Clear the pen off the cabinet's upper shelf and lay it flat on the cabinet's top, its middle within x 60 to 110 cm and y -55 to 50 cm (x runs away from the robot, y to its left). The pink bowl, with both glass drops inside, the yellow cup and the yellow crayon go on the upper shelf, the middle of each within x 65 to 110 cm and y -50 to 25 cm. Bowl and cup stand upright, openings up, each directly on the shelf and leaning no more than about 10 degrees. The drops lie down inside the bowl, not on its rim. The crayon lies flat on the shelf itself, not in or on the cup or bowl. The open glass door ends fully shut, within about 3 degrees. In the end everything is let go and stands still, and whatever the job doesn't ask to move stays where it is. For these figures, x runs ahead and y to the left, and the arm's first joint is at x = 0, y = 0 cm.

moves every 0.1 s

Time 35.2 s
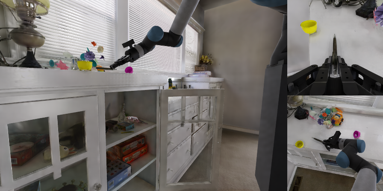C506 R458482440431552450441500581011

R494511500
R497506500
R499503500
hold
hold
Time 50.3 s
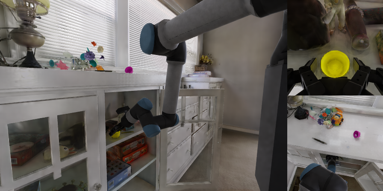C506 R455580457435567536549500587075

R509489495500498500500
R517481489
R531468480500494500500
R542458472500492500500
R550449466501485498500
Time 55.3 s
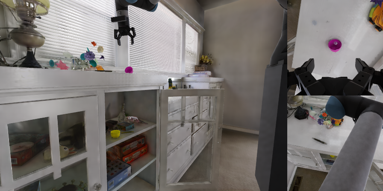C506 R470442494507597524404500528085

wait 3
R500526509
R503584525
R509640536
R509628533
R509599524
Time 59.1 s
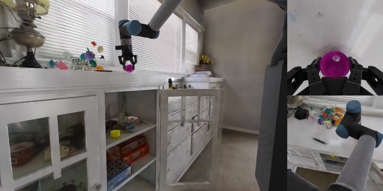C506 R474480502507597523405499531055

R536452463489521510490
R542451457488525512490
R545451453487527513490
R546451452487528513490
R547451451486528513490
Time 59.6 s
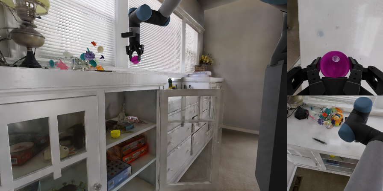C506 R486466490499600510416494555055

R547451451486528513490
R547451450486528514490
R547451450486528514490
R547451450486528514490
R547452450486528514490
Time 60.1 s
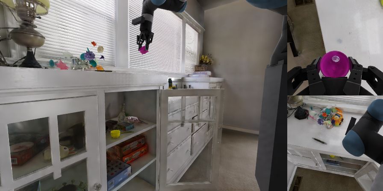C506 R500452475486599497437493577055

R546453451487528513490
R545454452487528513490
R538460459489524511490
R533466465490520510490
R526473472492516508490
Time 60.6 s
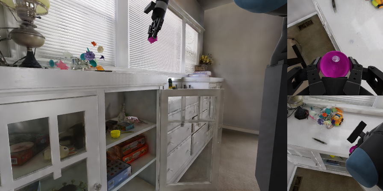C506 R512439462472595490460497592055

R521478478494513506490
R515485485496509504490
R509490490497506503490
R506495494498503501490
R503497496
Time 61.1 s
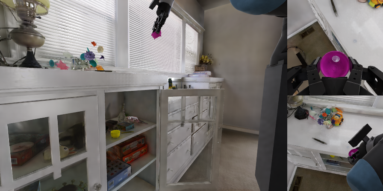C506 R516434458467594489469500595055

R502499498
R501499499
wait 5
R500503501
R500511505501501501490
R500523511501503501490
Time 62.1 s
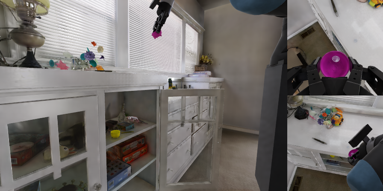C506 R517435458466594489469500595055

R500538518501505502490
R501555524500507502490
R501571528500509503490
R503585530500511504490
R504597530500513504490
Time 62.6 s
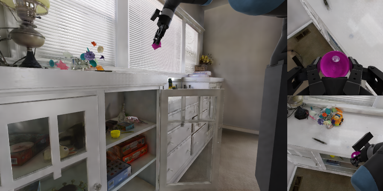C506 R517451465463593492477499597055

R507606527500514505490
R509613521500515505490
R511617514500516505490
R513618506500516506490
R515616497499516506490
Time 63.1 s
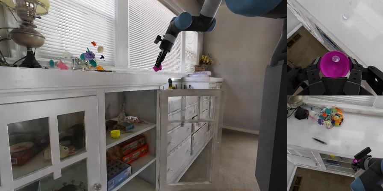C506 R520484472458591499492498600055

R516612488499516506490
R517606480499516506490
R517598473499516506490
R516589467499516507490
R515579463500515506490
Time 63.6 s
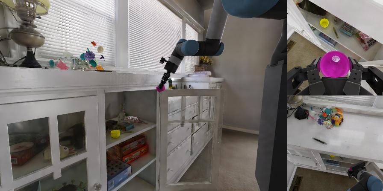C506 R525515466452588506509498600055

R514569460500514506490
R513558460500512506490
R511548462499511505490
R509538466499509504490
R507529472499507503490
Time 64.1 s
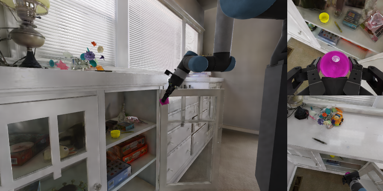C506 R529531455449585512522499598055

R505521479499505503490
R503513486500503502490
R501508491
R500505495
R500504497
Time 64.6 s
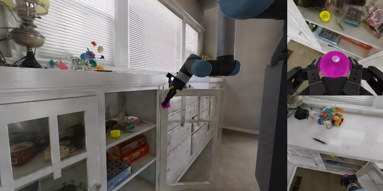C506 R530535451448584514525500597055

R500503498
R500503498
R500502499
hold
hold
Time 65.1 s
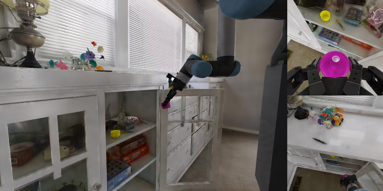C506 R530536451447584514525500597055

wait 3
R499502504
R496508515500502500490
R491517530501505500490
R484528549502508501490
R477539565503511502490
R469550579504513503490
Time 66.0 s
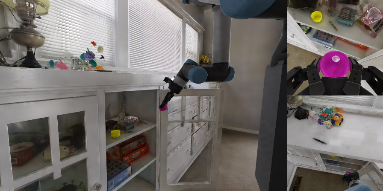C506 R527542461448583518531499595055

R462558587505515504490
R455564590506516506490
R450567588506517507490
R446568581506518509490
R444566572506518510490
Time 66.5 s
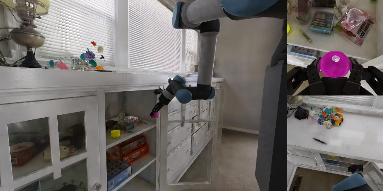C506 R514561488447579532547496588055

R444562561505517511490
R447556549505515512490
R453548537504513511490
R461538527503510510490
R471527517502507507490
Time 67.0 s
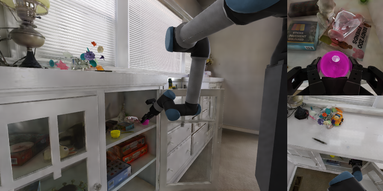C506 R499577503444571543561499580055

R480517510502504505490
R488510505501502503490
R493505502
R496502501
R497501500
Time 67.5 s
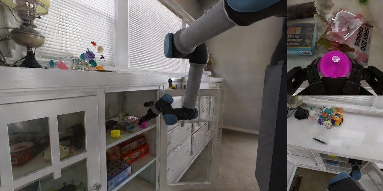C506 R496580505443569546563500578055

R497500499
R497500499
R498500499
hold
hold
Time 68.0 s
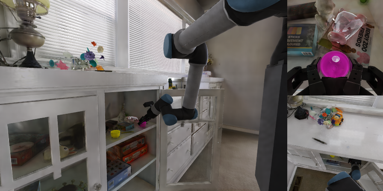C506 R495580505443568546563500578055

hold
hold
R501500500500500500520
R501500500500500500520
R501500500500500500520
R501500500500500500520
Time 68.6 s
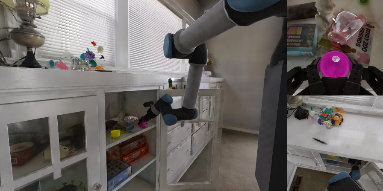C506 R495580505443568546563500578063

R501500500500500500520
R501499500500501500505
R508490494
R515480488
R524463480
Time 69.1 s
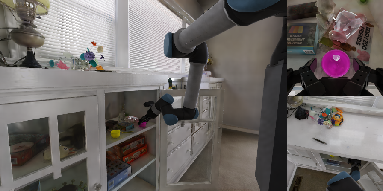C506 R497579503443569546563500578075

R531447473
R535434468
R536425465
R527439473
R525436472500500499500
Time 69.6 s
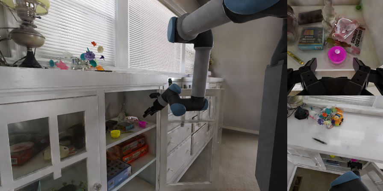C506 R506562493443569546563501577075

R523432471499500497500
R522424469496500494460
R521418466494500492460
R516435474495500493460
R513433473493500491490
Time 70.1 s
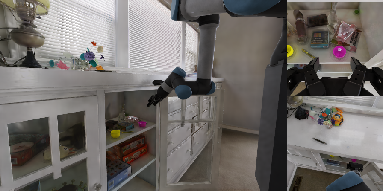C506 R512541484447574543563500578058

R511430472492500489463
R508422470489500486478
R505415467487500484492
R503433474490500487493
R499431474488499485500
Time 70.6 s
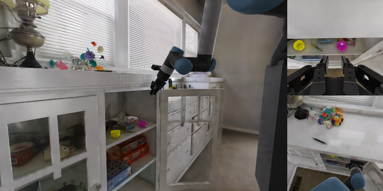C506 R515520476458584534563501577028

R495429474487499483500
R488421475484499480500
R483415475482500478500
R485431481486500482500
R478430485486500481500
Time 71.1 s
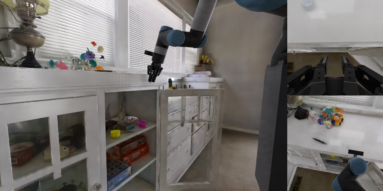C506 R512499469475595519563501578028

R472428489486500481500
R463426497485500480500
R455423503485499480500
R463439505489499485500
R466448508492499488500
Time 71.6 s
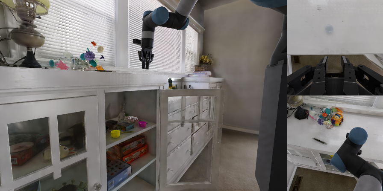C506 R502480468494600504563501578028

R468457510494500491500
R476470509496500494500
R483480507497500496500
R490489504
R495494502
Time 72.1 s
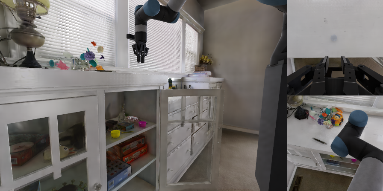C506 R495471471500600500563500578028

R497497501
R498498500
hold
hold
hold
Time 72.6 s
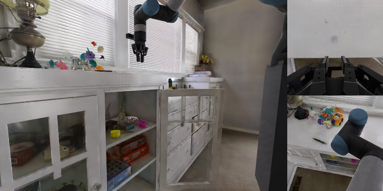C506 R495470471501600499563500578028

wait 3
R492516507
R477546518
R469562523
R473555521
R480540515
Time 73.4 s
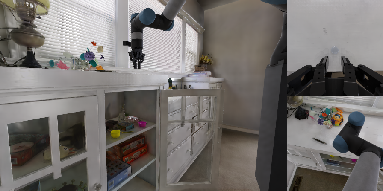C506 R489482475501600499563500578028

R489523508
R494511504
R497505502
R498502501
hold
